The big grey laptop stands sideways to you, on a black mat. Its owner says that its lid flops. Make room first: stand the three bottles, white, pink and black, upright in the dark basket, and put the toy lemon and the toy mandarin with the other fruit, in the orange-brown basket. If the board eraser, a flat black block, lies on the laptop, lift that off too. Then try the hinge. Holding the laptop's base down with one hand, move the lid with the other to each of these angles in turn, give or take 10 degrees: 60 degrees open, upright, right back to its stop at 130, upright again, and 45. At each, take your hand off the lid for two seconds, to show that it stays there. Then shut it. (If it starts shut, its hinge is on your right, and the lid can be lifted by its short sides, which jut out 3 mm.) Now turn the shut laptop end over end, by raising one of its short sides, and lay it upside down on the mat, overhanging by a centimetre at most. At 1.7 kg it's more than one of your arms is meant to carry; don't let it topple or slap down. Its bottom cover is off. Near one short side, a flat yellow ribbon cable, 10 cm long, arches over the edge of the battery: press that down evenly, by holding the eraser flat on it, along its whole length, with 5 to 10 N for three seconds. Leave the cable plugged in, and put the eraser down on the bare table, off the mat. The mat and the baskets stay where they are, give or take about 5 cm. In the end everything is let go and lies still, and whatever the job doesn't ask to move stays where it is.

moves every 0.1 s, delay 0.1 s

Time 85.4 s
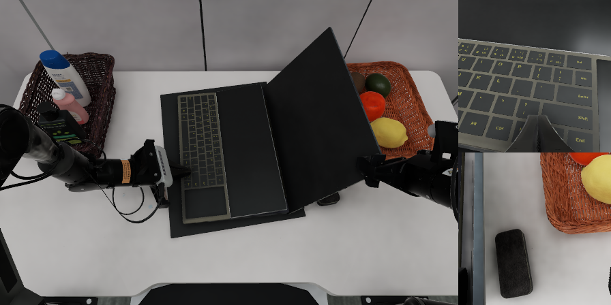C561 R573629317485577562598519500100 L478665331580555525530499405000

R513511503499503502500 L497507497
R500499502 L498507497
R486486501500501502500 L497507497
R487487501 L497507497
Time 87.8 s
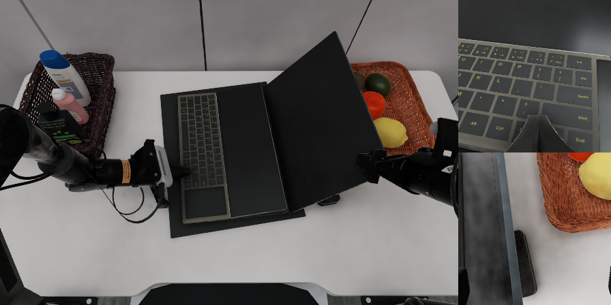C561 R572629318485578561598522496100 L478665331580555525530499405000

L497507496
L498507497
L497507497
L497507496
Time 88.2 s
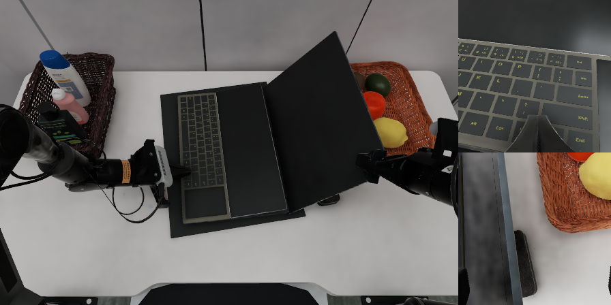C561 R572629318485578561598522496100 L478665331580555525530499405000

L497507496
L497507497
L498507497
R486504498 L497507497
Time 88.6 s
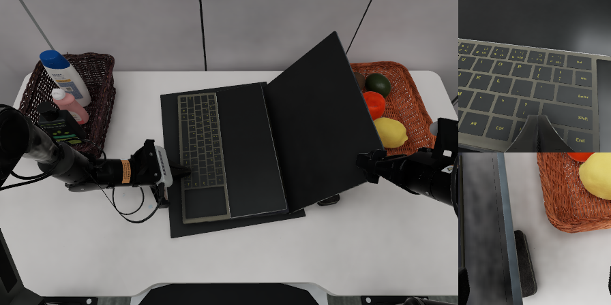C561 R572629318485578561598522496100 L478665331580555525530499405000

R472508496 L497507497
R464512495500500500500 L497507497
R463514494 L497507497
R469503497502500501500 L497507497
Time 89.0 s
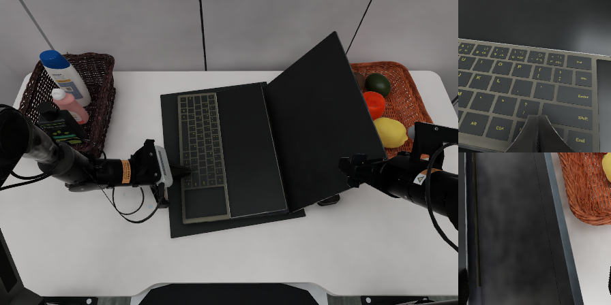C561 R563630317484578561598522498100 L478665331580555525530499405000

R475493499 L498507496
R475483502504496501500 L497507497
R473477505507494501500 L497507497
R466474502508490500500 L497507496
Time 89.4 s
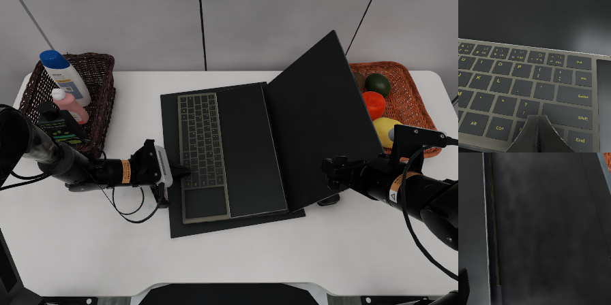C561 R555628316484577562598521499100 L478665331580555525530499405000

R459471500509487500500 L497507497
R453472497509484499500 L497507497
R451475494509483498500 L497507497
R451481492508483495500 L497507497
